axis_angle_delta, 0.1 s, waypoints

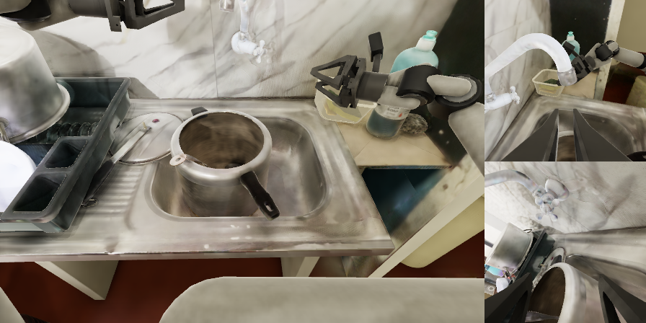R 574 -110 160, 56 82 -13, 46 -43 -78, 59. L 484 162 326, 27 -95 -15, -96 -27 0, 13. Base. Camera 63 61 419, 69 0 -72, 0 -100 0

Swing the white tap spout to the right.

right position: -0.5 -0.5 -0.4; rotation: -0.99 0.04 0.15 1.4; gripper: 6.0
left position: 0.3 -0.5 0.3; rotation: -0.49 -0.24 -0.84 1.3; gripper: 1.2
